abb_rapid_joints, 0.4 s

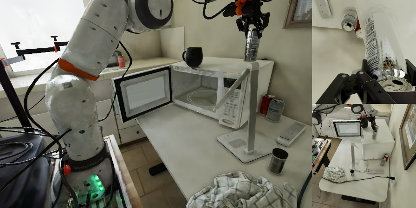R joints 7 38 -6 -49 1 111 0, 829 50 463, 39 -1 -92, -5 100 -3, 57. Camera 57 -472 518, 36 83 -42, 90 -43 -9
MoveAbsJ [7.3,37.8,-5.8,-49.0,1.1,111.4,-0.5], vmax, fine, tool0;
g_MoveTo 56.6;

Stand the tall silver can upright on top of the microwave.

MoveAbsJ [7.3,39.6,-5.0,-50.6,2.3,115.6,-0.7], vmax, fine, tool0;
g_MoveTo 55.9;
